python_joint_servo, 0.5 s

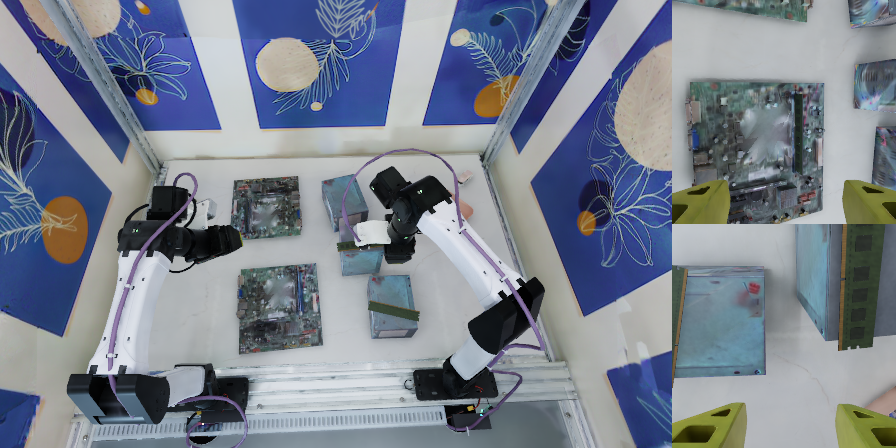R joints 31 95 100 -87 1 -61, 276 -152 229, 11 6 -99, 99 2 11, 38. L joints -2 74 79 -70 23 -15, 280 230 256, 37 -39 -84, 6 -89 44, 47. Camera -131 5 1002, 53 -3 -85, -4 -100 1
right.servo_j([0.535, 1.663, 1.745, -1.518, 0.018, -1.060])
right.gripper.move(0.038)
left.servo_j([-0.029, 1.289, 1.381, -1.226, 0.394, -0.258])
left.gripper.move(0.047)

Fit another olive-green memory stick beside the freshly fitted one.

right.servo_j([0.450, 1.870, 1.865, -1.466, 0.017, -1.212])
right.gripper.move(0.037)
left.gripper.move(0.046)
